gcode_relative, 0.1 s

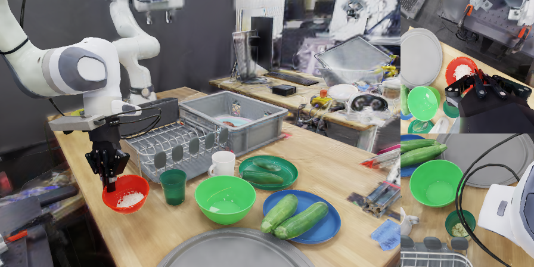R 342 41 117, -21 -29 -93, -46 87 -17, 6. Camera 238 -529 493, 51 75 -42, 81 -58 -5

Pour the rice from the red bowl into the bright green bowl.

G91 G1 X10.8 Y-6.8 Z5.4 A2.2 B-0.5 C-0.6 S0.1
